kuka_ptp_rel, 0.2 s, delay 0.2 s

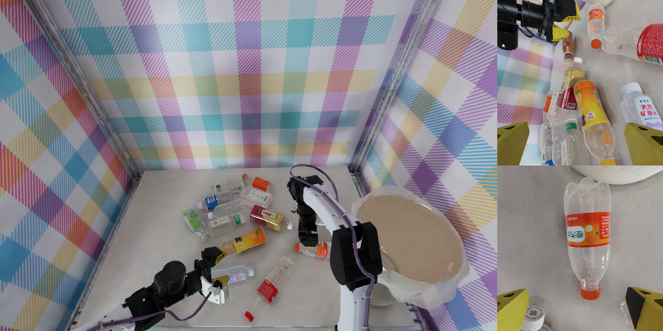R joints 14 116 99 -83 12 115, 345 -254 105, -12 -23 -97, -98 19 8, 79. L joints -48 54 21 12 6 66, 206 48 166, 53 -77 -35, -56 -1 -83, 79. Camera -63 -51 888, 70 2 -71, 0 -100 -3

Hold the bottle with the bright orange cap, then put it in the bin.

R: PTP_REL {A1 0.02, A2 0.11, A3 0.02, A4 0.03, A5 0.12, A6 0.26}
R: GRIP(77.7)
L: PTP_REL {A1 -0.08, A2 0.02, A3 0.28, A4 -0.17, A5 -0.10, A6 0.08}
L: GRIP(79.3)
